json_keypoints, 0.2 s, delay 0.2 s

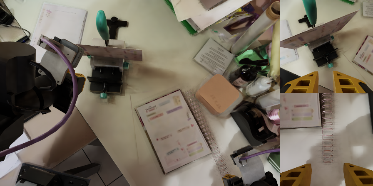R 157 -259 98, 30 22 -93, 58 -82 -1, 37. L 281 180 244, 62 -23 -75, -29 -96 5, 14. Camera 156 4 758, 23 5 -97, 23 -97 0
{"right": {"points": [120.9, -284.9, 209.2, 140.1, -235.2, 97.9, 173.2, -282.0, 97.5]}, "left": {"points": [206.9, 207.0, 334.7, 276.2, 163.7, 245.2, 286.0, 196.2, 243.5]}}

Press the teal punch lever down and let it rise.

{"right": {"points": [120.9, -284.9, 209.2, 140.1, -235.0, 98.0, 173.3, -282.2, 97.5]}, "left": {"points": [271.5, 173.1, 340.0, 343.2, 157.2, 243.6, 342.3, 190.9, 243.3]}}
